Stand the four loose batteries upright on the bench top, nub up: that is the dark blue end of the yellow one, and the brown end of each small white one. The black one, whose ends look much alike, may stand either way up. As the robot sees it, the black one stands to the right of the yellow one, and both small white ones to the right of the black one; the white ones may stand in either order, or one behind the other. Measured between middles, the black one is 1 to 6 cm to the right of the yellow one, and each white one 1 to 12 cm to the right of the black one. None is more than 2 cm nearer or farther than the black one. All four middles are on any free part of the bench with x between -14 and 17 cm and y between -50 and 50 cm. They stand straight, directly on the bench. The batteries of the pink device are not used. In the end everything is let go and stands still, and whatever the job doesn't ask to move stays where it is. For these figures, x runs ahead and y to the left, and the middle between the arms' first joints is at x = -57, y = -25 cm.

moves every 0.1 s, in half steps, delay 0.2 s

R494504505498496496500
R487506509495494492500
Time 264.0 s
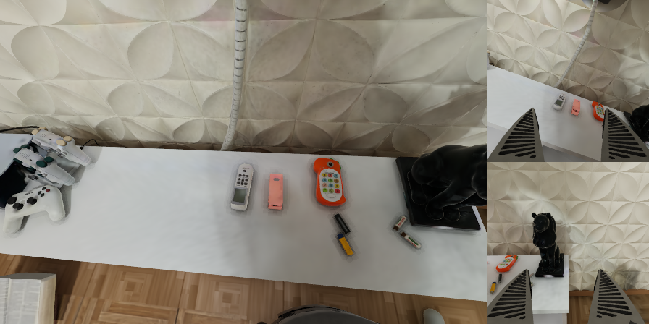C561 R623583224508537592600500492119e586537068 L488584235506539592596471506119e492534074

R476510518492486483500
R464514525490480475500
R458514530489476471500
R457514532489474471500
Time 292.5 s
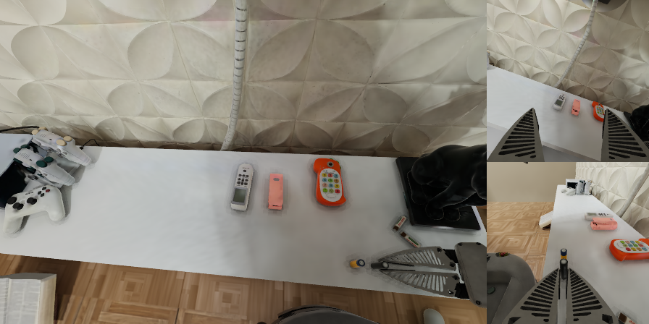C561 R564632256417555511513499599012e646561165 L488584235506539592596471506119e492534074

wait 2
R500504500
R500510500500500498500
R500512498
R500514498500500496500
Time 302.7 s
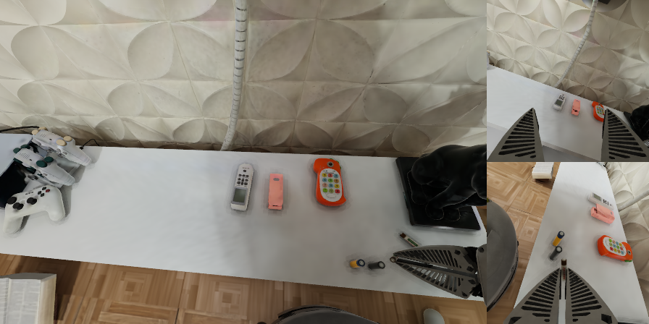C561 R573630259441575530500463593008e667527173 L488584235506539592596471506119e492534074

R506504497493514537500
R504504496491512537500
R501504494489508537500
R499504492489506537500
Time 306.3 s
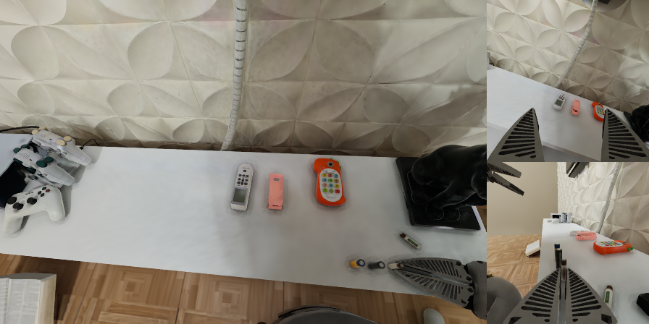C561 R573635255407524529529499596008e642562169 L488584235506539592596471506119e492534074

R502504498500500498517
R500500500500500498510
hold
R502498504
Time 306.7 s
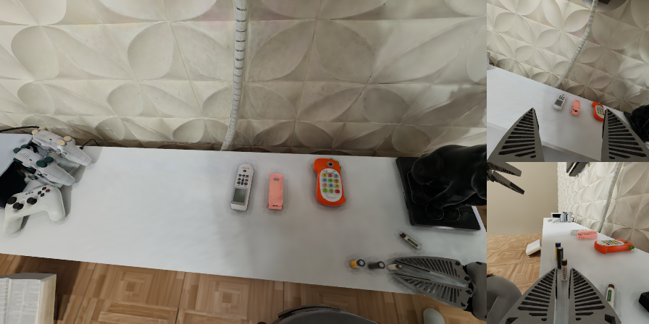C561 R573636255407525528529499596023e642562169 L488584235506539592596471506119e492534074

hold
R508490497500502498500
R518482494498502496500
R528478498493508489500
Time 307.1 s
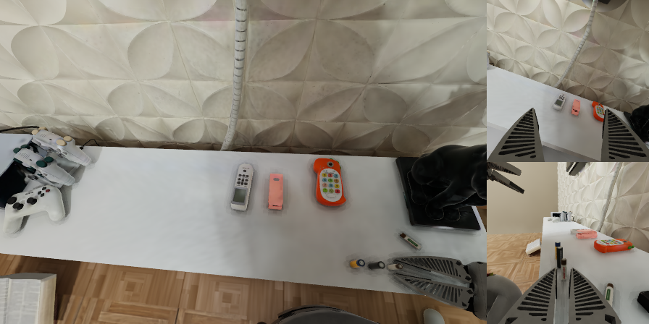C561 R573636255408526529529499596023e645560169 L488584235506539592596471506119e492534074

R530482499490514483500
R531478505488520477500
R525484506485520471500
R521484508485520469500
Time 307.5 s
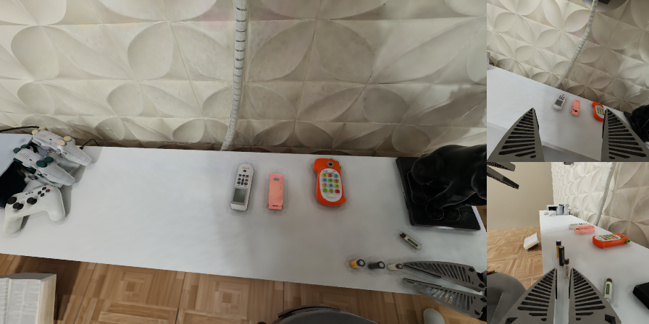C561 R577634252414539533537503593023e661545165 L488584235506539592596471506119e492534074

R517486511485518469500
R513492507485516467500
R510494505485516465500
R508496503483514465500
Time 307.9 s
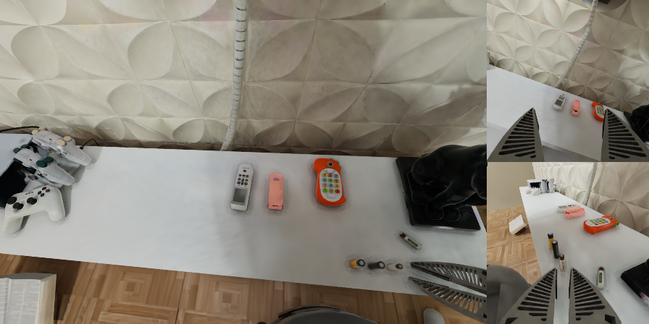C561 R580633252427558537548504587023e670531161 L488584235506539592596471506119e492534074

R506496503483512467500e495486533
R505494508485508465500e487492553
R504504496483508465500
R500496504485504465500
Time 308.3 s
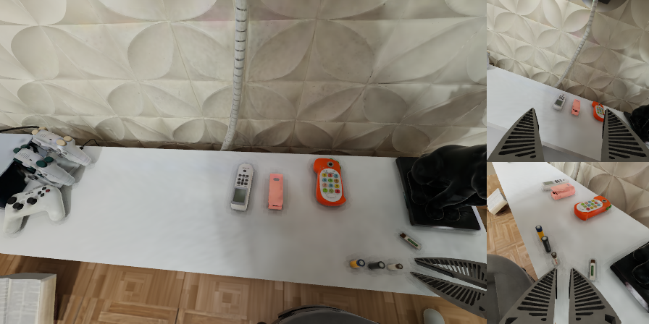C561 R582633254448578535558502582023e670525166 L488584235506539592596471506119e492534074

R501492508485502463500
R503492514485502463500
R503492516483500463500
R504490520483500463500
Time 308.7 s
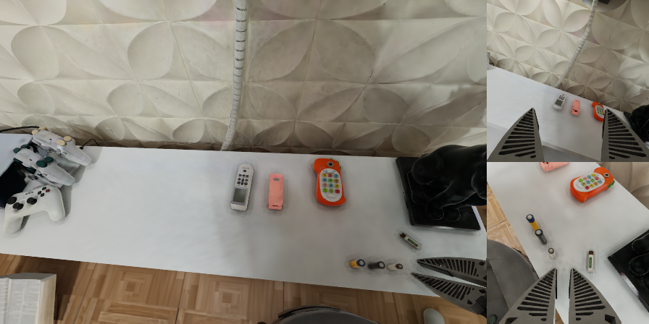C561 R584633254472592526562497579023e662524184 L488584235506539592596471506119e492534074

R502488526485500463500
R503488534483502465500
R502486542483506469500
R497488530492504481500
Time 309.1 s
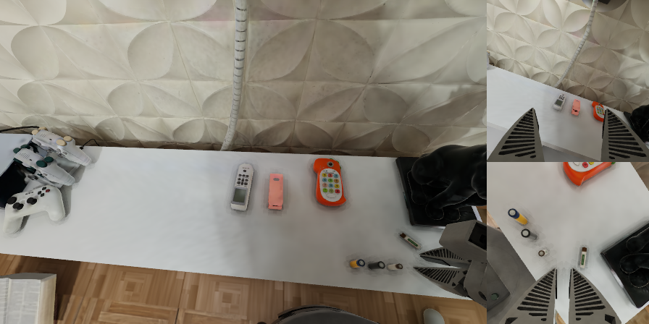C561 R586632257497599513562492578023e644522203 L488584235506539592596471506119e492534074

R494490523495506490500e444468529
R502494524495510492500e454464524
R492482543502510496500
R492490525502506498500
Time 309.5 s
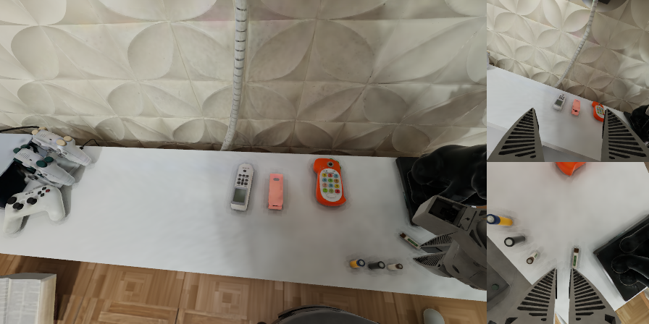C561 R587631262510599504565490575023e627519213 L488584235506539592596471506119e492534074

R499496512500504498500
R503498510500506498500e481472510
R503498512500506498500e481468510
R493486529
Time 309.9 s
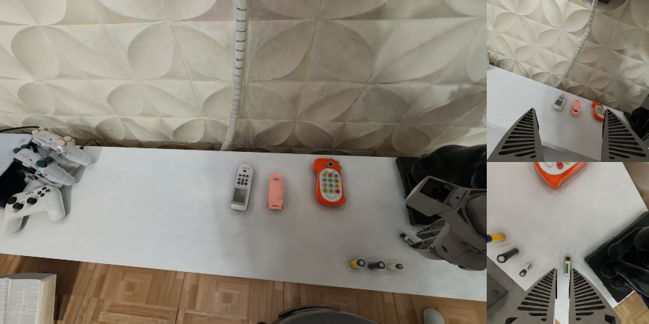C561 R586629266512599503569489572023e621516215 L488584235506539592596471506119e492534074

R495494516502502500500
R501498512502504498500
R503500510502506498500e486480505
R502502504e488476505
